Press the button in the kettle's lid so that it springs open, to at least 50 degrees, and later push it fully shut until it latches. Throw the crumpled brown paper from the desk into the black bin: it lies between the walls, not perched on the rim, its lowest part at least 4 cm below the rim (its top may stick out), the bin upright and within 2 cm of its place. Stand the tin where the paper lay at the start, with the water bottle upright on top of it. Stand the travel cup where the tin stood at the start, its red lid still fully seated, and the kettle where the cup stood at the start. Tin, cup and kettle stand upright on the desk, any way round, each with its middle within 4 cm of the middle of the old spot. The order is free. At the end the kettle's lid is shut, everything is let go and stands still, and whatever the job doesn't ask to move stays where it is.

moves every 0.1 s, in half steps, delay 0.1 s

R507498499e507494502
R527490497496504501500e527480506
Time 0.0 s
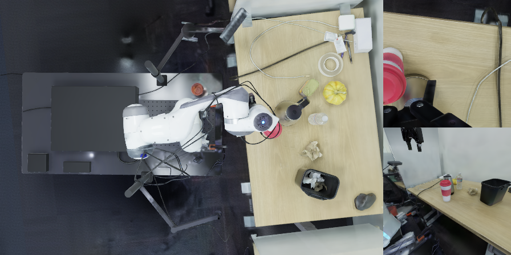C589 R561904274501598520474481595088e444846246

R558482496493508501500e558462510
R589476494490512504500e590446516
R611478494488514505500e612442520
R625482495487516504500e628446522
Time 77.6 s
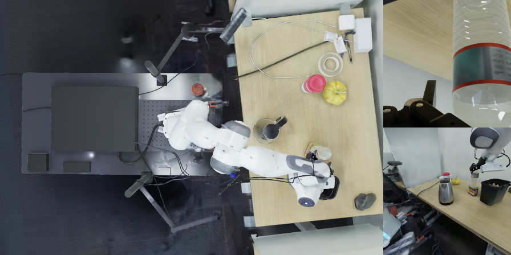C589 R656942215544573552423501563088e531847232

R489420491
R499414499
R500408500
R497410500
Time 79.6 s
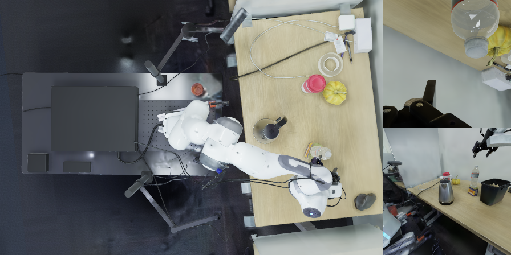C589 R654918214543573552423500563088e523841235

hold
hold
hold
hold
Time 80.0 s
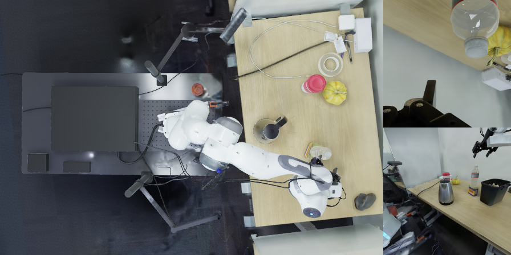C589 R654918214543573552423500563088e523841235

done
